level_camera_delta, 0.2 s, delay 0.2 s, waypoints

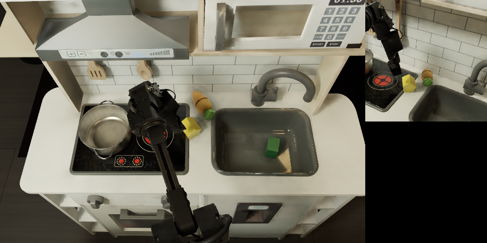R -57 647 383, 28 94 19, -58 1 81, 50. Camera 727, -4 86 50, 100 5 0

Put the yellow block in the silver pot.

R506502502499502500501
